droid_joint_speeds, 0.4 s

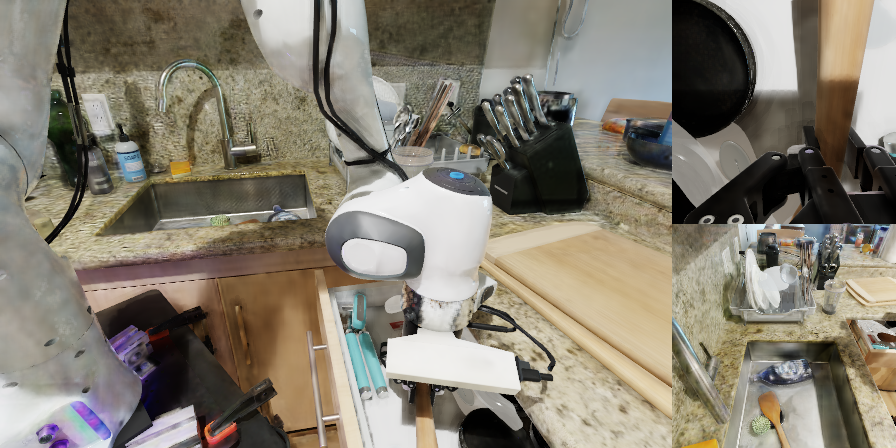R joints -17 27 -17 -139 28 163 -96, 367 -298 -96, 0 0 -100, -57 82 0, 25. Camera 48 -444 366, 62 63 -46, 71 -71 -1

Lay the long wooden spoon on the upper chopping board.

[0.10, -0.14, -0.12, -0.05, -0.10, -0.09, 0.09, 1.00]
